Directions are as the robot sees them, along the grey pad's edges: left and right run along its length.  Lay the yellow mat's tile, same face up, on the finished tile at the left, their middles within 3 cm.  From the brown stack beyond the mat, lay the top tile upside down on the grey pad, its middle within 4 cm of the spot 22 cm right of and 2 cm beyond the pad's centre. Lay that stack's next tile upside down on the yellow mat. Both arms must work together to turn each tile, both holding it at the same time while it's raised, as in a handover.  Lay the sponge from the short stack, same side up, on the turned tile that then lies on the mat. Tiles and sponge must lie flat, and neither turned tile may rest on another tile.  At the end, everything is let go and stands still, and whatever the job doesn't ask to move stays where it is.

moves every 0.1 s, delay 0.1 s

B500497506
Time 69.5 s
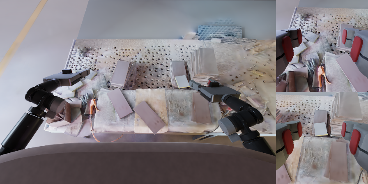C562 R600681366499566575600501500104e606619229 L399679389501565576600502497103e393617250 E500561

R499499502 L501503499 B501495512
R499499502 L501502499 B501493516
L500502499 B502492519
L500503498 B502491520
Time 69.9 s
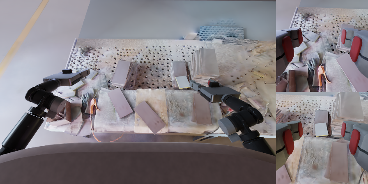C562 R600681366499566575600501501105e606619229 L399678389501565576600502498104e394617250 E500561

L500503498 B503491521
B503491521
B503491521
B503491521
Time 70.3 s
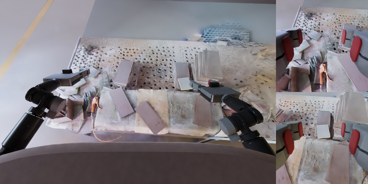C562 R598682364498566575600501501106e606620227 L398679385500565576600502498104e393618247 E500561

B503491521
B503491521
B502491521
B502491521
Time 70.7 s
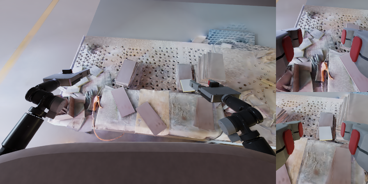C562 R599682364499566575600501501105e605620226 L398679386500565576600502498104e393618247 E500561

B502491521
R500500500500500500505 B503491521
B503491521
B503491521
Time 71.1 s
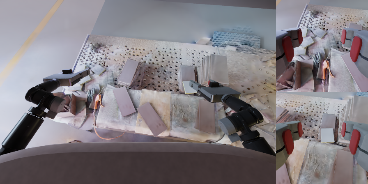C562 R598678365498566575600501501105e606616228 L398675386500565576600502499104e393614247 E500561

B503491521
B503491521
B503491521
B503491521
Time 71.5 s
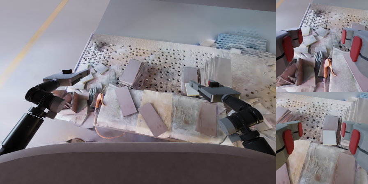C561 R598682368498566575600501502106e606620230 L397679388500565576600502499104e393618249 E500561

B503491521
B503491521
B503491521
B502491521
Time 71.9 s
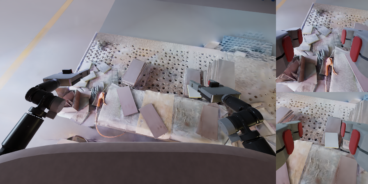C562 R603682367498566575600501502106e611620230 L402679387500565576600502499104e398618248 E500561

B502491521
B502491521
B503491521
B503491521
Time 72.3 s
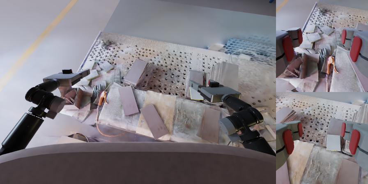C562 R596684366499566575600501501105e603622229 L396681388500565576600502498104e391620249 E500561

B503491521
B503491521
B503491521
B503491521
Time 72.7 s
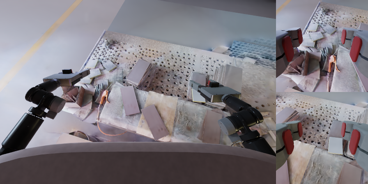C562 R596684366499566575600501501105e603622229 L396681388500565576600502498104e391620249 E500561

B502491521
B502491521
B502491521
B503491521
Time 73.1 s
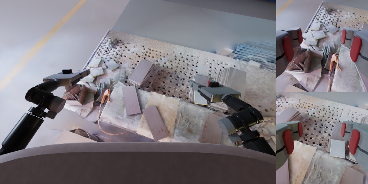C562 R598679363498566575600501502106e605617226 L397676384500565576600502499104e393615245 E500561

B503490521
B503490521
B502490521
B502491521
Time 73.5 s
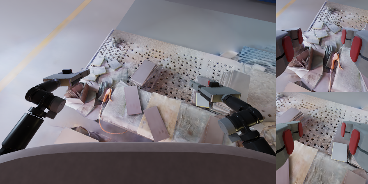C562 R601682364499566575600501501105e607620227 L401680387501565576600502498104e395618248 E500561

B502491520
B503491521
B503491521
B503491521
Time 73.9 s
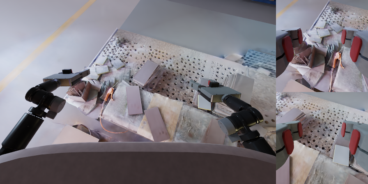C561 R598682370499566575600501501106e605620233 L398679392500565576600502498104e393618253 E500561

B502491521
B502490521
B502490521
B503490521
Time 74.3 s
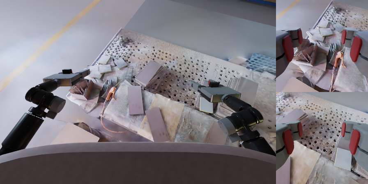C561 R602682367499566575600501501105e609620229 L402679389501565576600502498104e396618250 E500561

B503490521
B503491521
B502491521
B502491521
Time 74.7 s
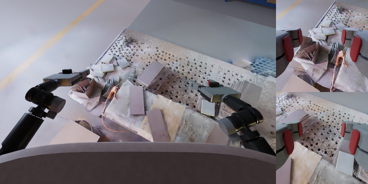C562 R603683365497566575600501503106e612621228 L402680383499565576600502500104e399619245 E500561

B502491521
B503490521
B503490521
B503490521
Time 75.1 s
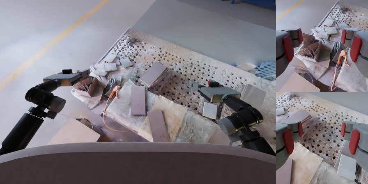C562 R600688362498566575600501501105e607626224 L399685383500565576600502498104e394624244 E500561

B502490521
B502491521
B502491521
B502491521
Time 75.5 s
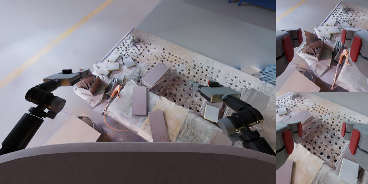C562 R596684364498566575600501502105e603622226 L395681384500565576600502499104e391619245 E500561

B502491521
B502493515
B502495510
B501497505
